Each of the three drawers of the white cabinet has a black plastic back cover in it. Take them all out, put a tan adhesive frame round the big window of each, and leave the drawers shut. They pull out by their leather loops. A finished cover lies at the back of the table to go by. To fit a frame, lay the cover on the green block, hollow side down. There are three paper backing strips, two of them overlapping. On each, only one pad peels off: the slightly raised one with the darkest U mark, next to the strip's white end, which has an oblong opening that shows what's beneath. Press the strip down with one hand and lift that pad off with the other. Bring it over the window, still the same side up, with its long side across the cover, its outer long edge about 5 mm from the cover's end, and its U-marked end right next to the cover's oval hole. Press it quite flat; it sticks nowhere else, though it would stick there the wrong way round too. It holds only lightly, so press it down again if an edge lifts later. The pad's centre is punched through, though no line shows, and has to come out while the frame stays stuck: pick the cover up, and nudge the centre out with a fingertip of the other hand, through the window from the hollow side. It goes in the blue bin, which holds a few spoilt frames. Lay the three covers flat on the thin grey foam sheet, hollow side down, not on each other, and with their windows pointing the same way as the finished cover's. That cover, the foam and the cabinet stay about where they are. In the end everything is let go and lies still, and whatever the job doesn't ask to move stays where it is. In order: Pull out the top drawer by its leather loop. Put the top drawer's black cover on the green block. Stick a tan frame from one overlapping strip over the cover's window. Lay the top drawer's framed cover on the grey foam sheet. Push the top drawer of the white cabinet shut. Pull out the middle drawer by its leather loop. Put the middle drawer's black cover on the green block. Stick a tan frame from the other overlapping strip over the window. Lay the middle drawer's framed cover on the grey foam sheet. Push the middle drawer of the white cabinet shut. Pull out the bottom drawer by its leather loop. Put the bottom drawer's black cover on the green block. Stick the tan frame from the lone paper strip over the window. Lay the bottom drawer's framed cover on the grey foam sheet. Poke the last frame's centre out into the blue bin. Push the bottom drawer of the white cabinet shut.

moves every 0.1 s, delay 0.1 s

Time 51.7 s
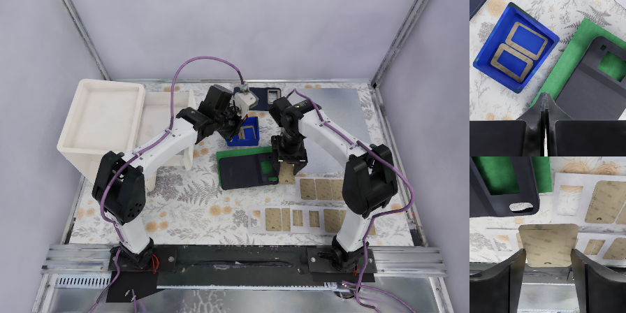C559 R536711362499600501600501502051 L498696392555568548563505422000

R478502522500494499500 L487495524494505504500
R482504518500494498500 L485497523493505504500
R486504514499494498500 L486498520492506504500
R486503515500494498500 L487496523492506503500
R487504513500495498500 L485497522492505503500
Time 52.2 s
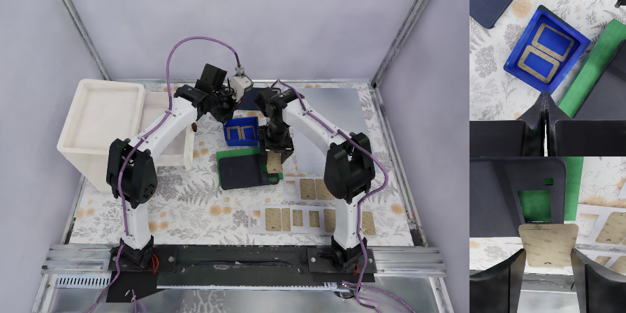C559 R526712372498600503600501508051 L492693406551573546562507422000

R492504506499496498500 L489501508492505502500
R497506501499497498500 L493501503493506502500
R500509498499498498500 L495501500493506501500
R501510497 L496498504494505500500
R501512497499499498500 L495499506494504499500
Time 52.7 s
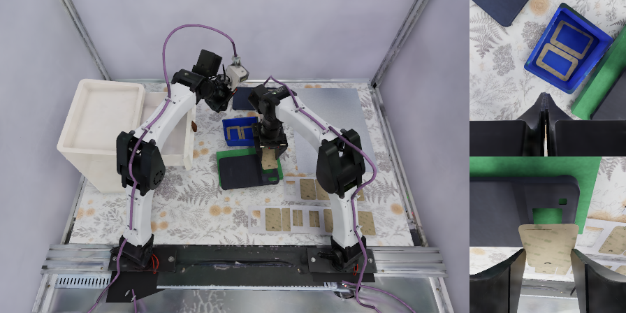C559 R523713376498600504599501512051 L488692413548577543561507421000

R501514497499499498500 L495501503494504499500
R501515497 L497501501494504499500
R501516497 L498501500494504499500
R500516498 L498500501495504499500
R500514498 L498500500495504499500
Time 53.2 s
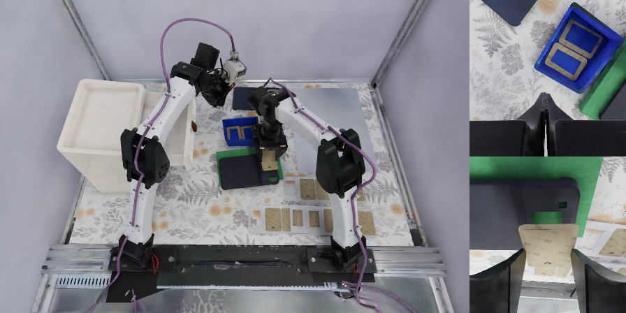C559 R523715376499600503599501512051 L486691417546578542560507421000

R500512498 L498501497495503498500
R501510497 L500501495495503498500
R501509497 L501501494495503498500
R501508497 L502501494496504497500
R501508497 L502500495497504497500
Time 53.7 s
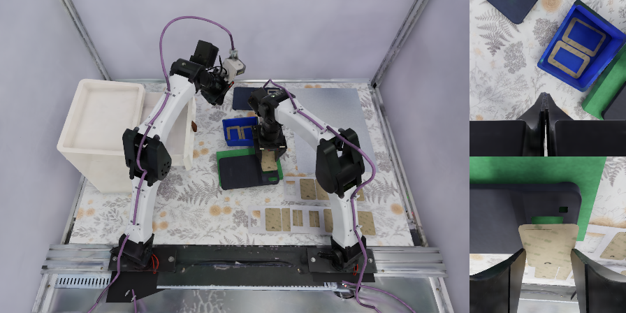C559 R523717376498600504599501512051 L485691418546579541560506420000

R501507497 L502501496497503497500
R501505498 L501502497497502498500
R500502499 L501501498
hold
hold
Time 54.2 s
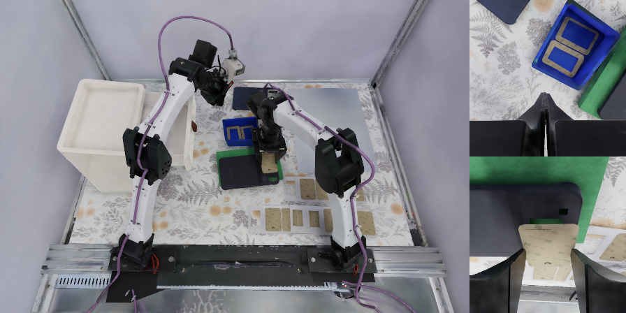C559 R523719375500600503599500513051 L485692417549579536558502418000

hold
L500498501
L500498501
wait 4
R501504500
R501508499
R501512499
R501512500
R499508502
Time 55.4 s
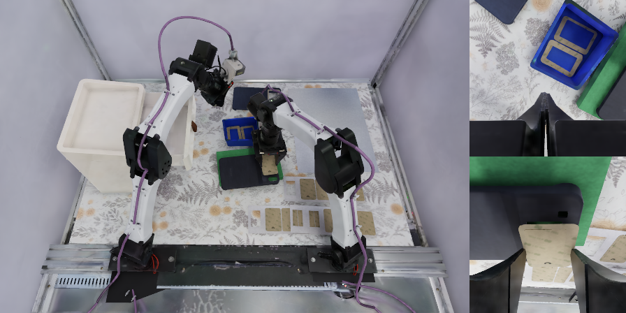C559 R524721374501600502599499513051 L485692417549579536558501418000

R499507503
R499508502
R500507501
R500508499
R500509500
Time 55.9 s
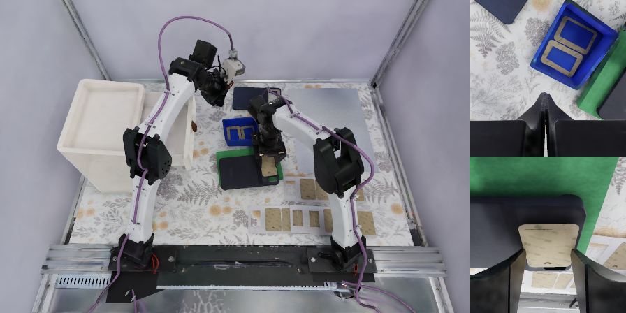C559 R524724375500600503599499513051 L485692417549579536558501418000

R500508500
R500506500
R500504500
R500504500
R500504500
R500504500
R500504500
R500504500
R500504500
R500504500
R500504500
R500504500
R500504500
R500504500
R500504500499500500514
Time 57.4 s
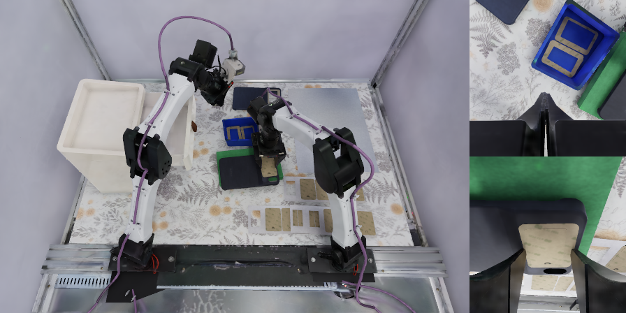C559 R524725375500600503599500513051 L485692417549579536558502418000

R500504500499500500512
R500504500499501500510
R504504500
R503504500
R503504500
R503498501
R504492502
R504486503
R504481504
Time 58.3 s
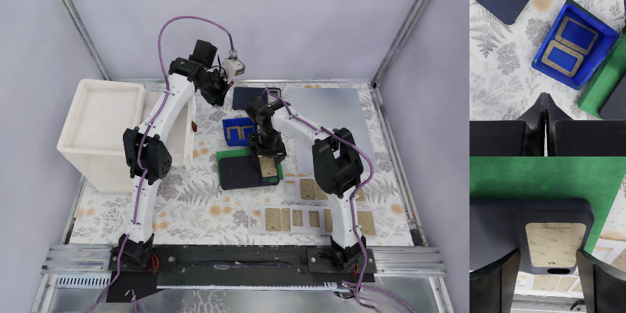C559 R522725374499600503599500514063 L485692417549579536558502418000

R504481504
R504482504
R504484503
R504486502
R504486503
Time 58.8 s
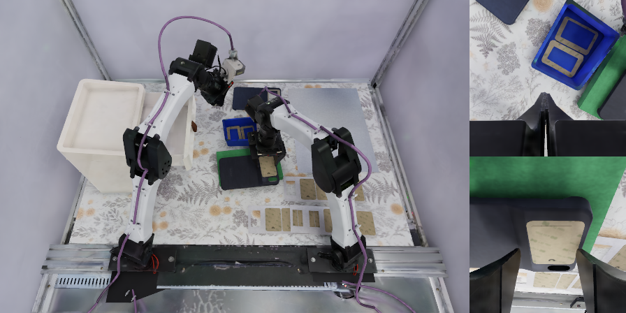C559 R522723375500600502599500514063 L485692417549579536558502418000

R504486503
R503488504501501500477
R503492501501500500477
R501495499500500500483
R501497499
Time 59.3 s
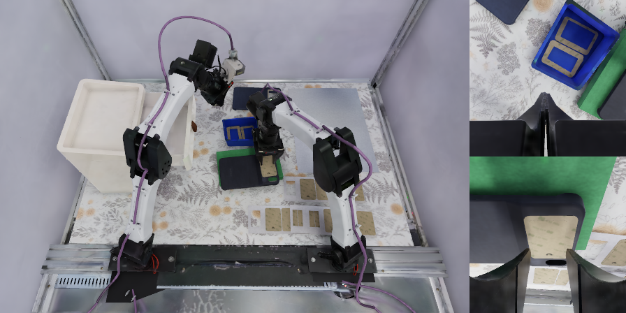C559 R523721376500600502599500513041 L485692417549579536558502418000

R500497500
R499497501
R499498502
R499504502
R499510502
R499516501
R500522500
R500520500
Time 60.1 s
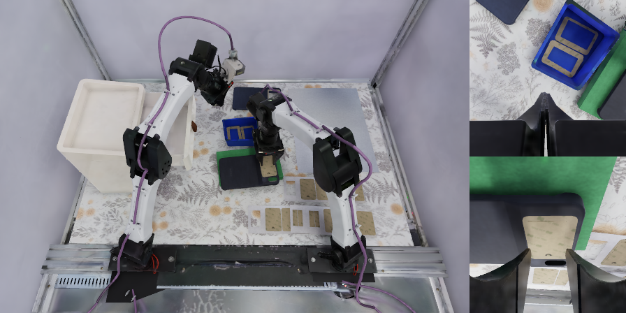C559 R523723375500600502599499513040 L485692417549579536558502418000

R500515501
R499510502
R500509501
R501509499
R501509499
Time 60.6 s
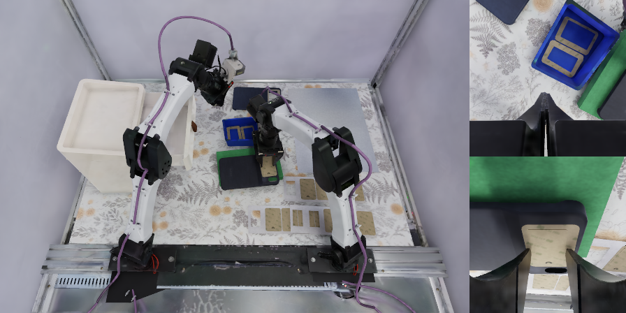C559 R523724376500600503599500513040 L485692417549579536558502418000

R501508499
R501508498
R501497498
R501487498
R501474498
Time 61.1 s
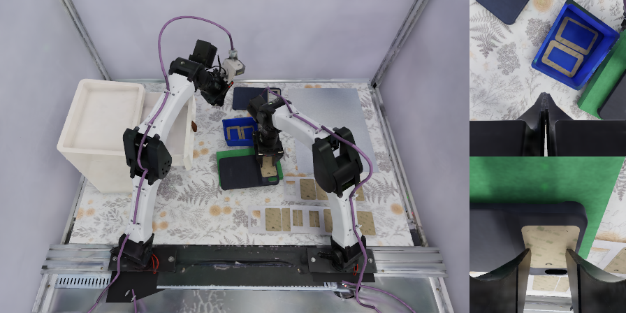C559 R523724376499600503599500513040 L485692417549579536558502418000

R501461499
R500464500
R501475498
R503488494
R504491494
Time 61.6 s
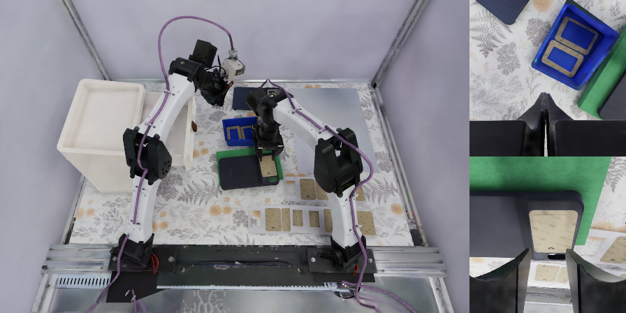C559 R522717377499600504599501513040 L485692417549579536558502418000

R502491497
R501492498
R500492499
R500494500
R500496500
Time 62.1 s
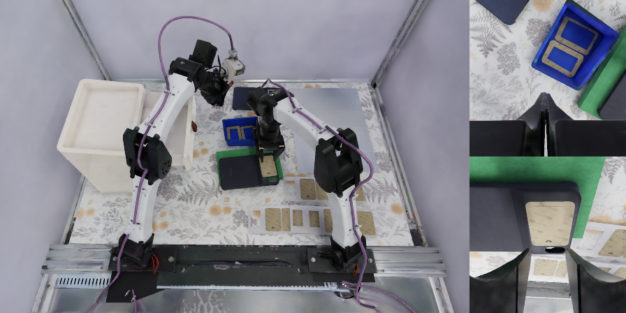C559 R523715376500600502599500513040 L485692417549579536558502418000

hold
hold
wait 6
R498499499502497499500
R497499497504495497500
R495500493507490494500
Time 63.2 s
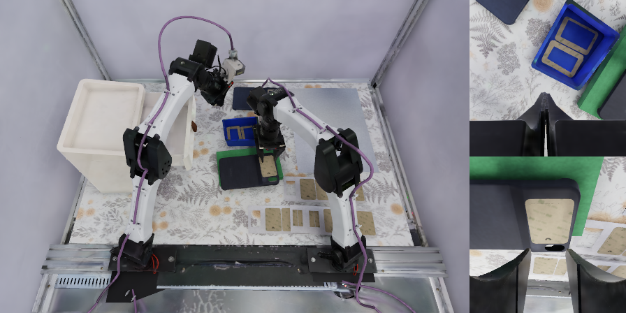C559 R524715376501600502599499513040 L485692417549579536558502418000

R494500489510486492500
R491501484512482490500
R490501483514480489500
R491502486515479488500
R493503488516479487500
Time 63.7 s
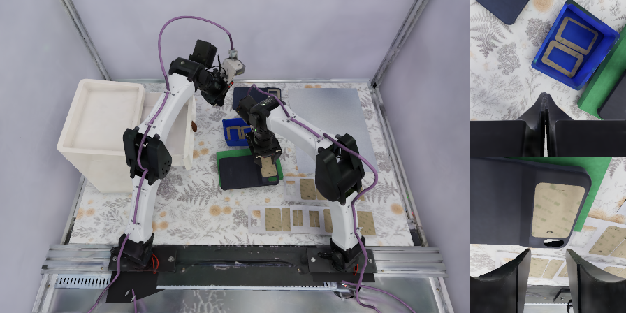C559 R521714370508599513595488529040 L485692417549579536558502418000

R493504489517479487500
R493504490517479487500
R493503491518479487500
R492501492518479488500
R492501492518480488500
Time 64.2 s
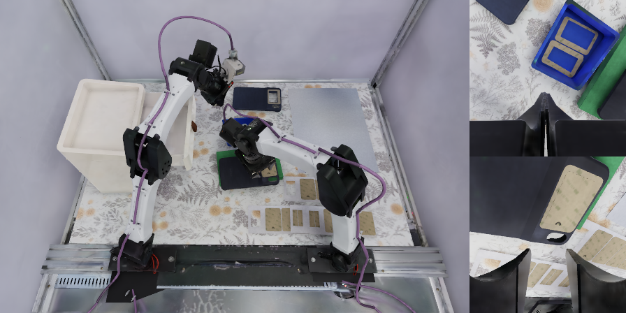C559 R518715363516593532581469550040 L485692417549579536558502418000

R492500492518480488500
R491501492519480487500
R492501491519480487500
R491500491519479487500
R491499491519480488500
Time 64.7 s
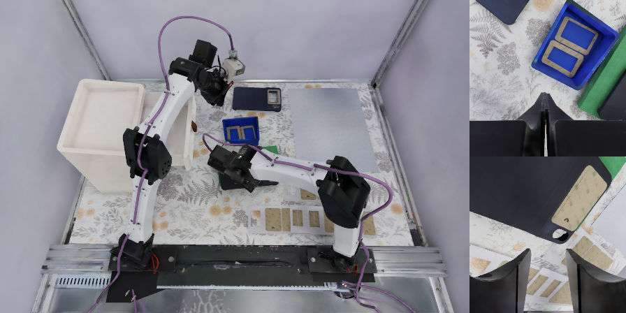C559 R514715357517583552559449562040 L485692417549579536558502418000

R491498492519480488500
R491497492519480489500
R491499492519480488500
R491499491519480489500
R491503493520480489500
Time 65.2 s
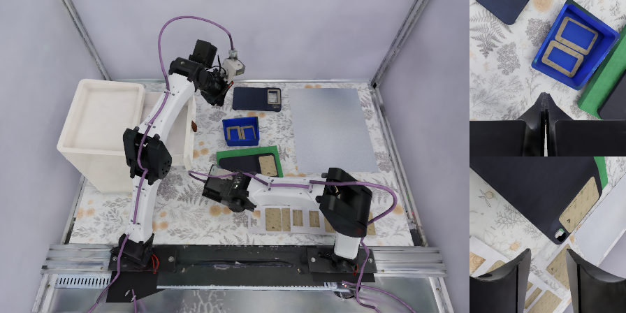C559 R511716351511570571531430564040 L485692417549579536558502418000

R491506494520479489500
R493511498519481490500
R493512501517484492500
R493511503515487495500
R493507503513490498500
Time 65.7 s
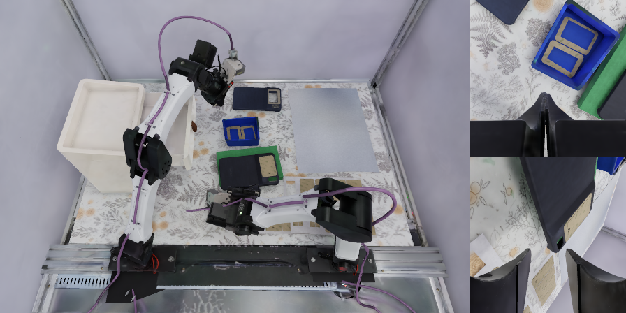C559 R510721349503558581507419558040 L485692417549579536558502418000

R494508502511492498500
R495508501509493498500
R497509501509494498500
R499512500508494497500
R500514499508495496500
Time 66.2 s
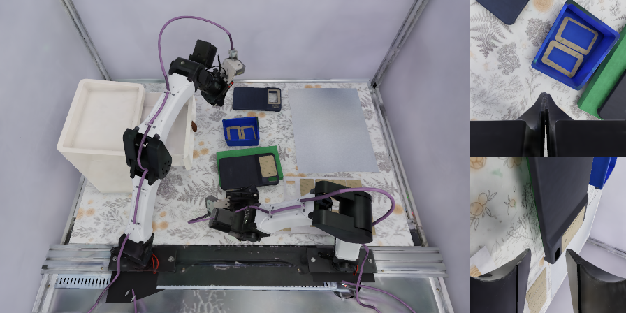C559 R508723350495552586500414552040 L485692417549579536558502418000

R500513499507496497500
R500511498506497497500
R502508498505498498500
R502506498504499499500
R504506497503500498500
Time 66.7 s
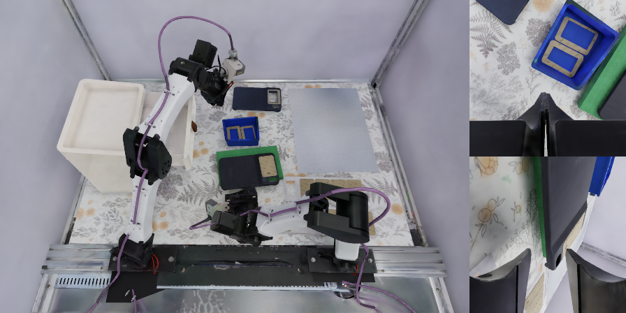C559 R507725350492548587496412548040 L485692417549579536558502418000

R504507497503500498500
R505507497503500498500
R504507497503500498500
R504505499
R501501500
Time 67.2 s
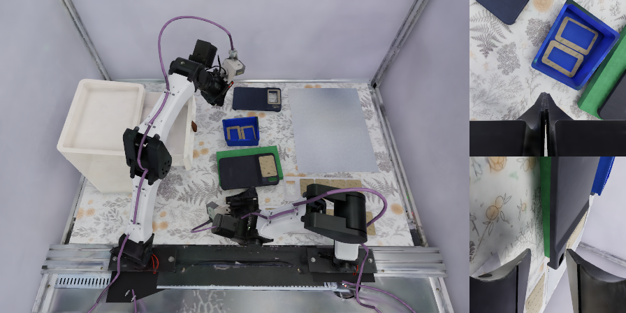C559 R508727349493547588494412546040 L485692417549579536558502418000

hold
hold
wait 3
R499501505
R499502510
R498503515
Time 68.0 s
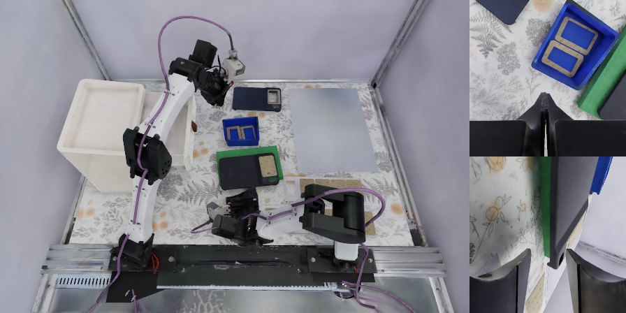C559 R508726350492545589495411545040 L485692417549579536558502418000

R498505518
R499506515
R498507513
R496507511
R496508512497500501500
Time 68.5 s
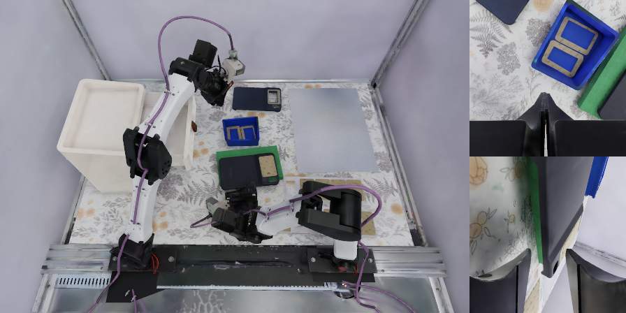C559 R507726354493543590494410543040 L485692417549579536558502418000

R497507510496500501500
R496507510496499501500
R494505510497499502500
R493505511497499502500
R493505510497499502500
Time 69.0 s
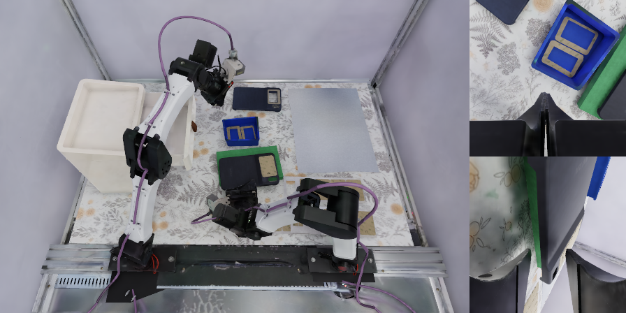C559 R508728357495544590494410543040 L485692417549579536558502418000

R492504508497499503500
R491502506497498503500
R491502505497498504500
R492502505497499503500
R493502504497499503500
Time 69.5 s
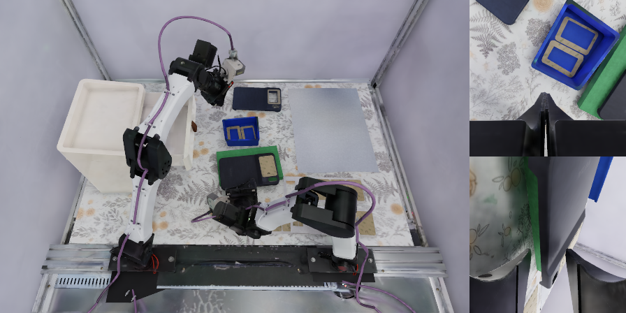C559 R508728358495544590493410543040 L485692417549579536558502418000

R493502504497499503500
R494501504498499503461
R494500503498499502461
R495500501499499502475
R497503499498499500483
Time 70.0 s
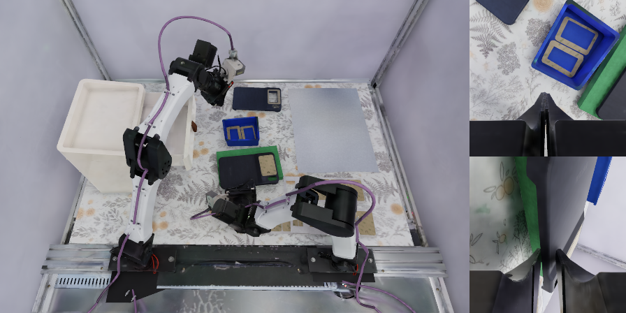C559 R507727360494544590496410544018 L485692417549579536558502418000

R499504498498499500484
R499504498498499500484
R499504498
R499504498
R499504498
R500504498
R500504498
R500503498
R500504498
R500503498
R500503498
R500503499
R500503499
R500503499
R500503498
R500493499
R500483499
R500468499
R500455499
R502454500
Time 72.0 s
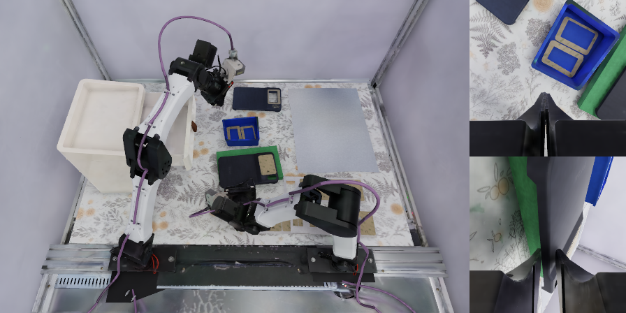C559 R506725359493549587495413549017 L485692417549579537558502418000

R504447502504502505490
R508443503505504510486
R509450504506505510487
R509445506506507517488
R509445507506509522490
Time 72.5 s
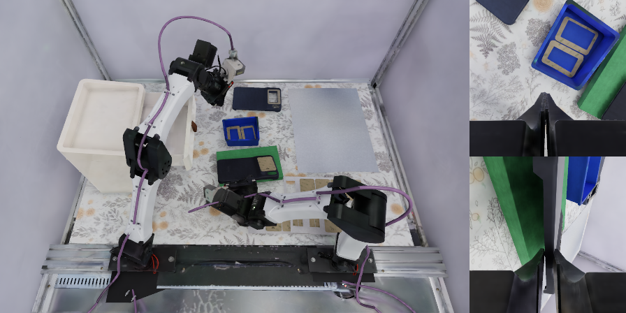C559 R505713357486553584500415553010 L485692417549579537558502418000

R512445508505511527491
R512440508505512530491
R512441510505512532492
R514441512506513532492
R514444514506513532492
